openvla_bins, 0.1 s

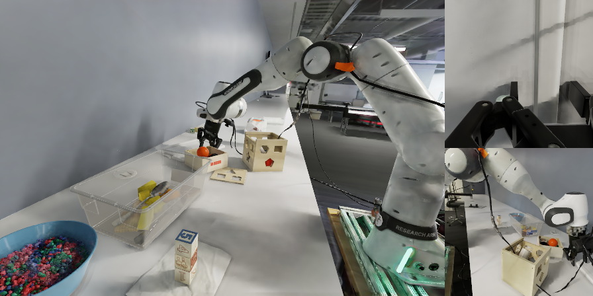R -86 11 1080, -29 85 43, 76 48 -44, 59. Camera 354, 8 -95 -30

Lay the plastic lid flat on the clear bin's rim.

128 130 129 128 128 128 54
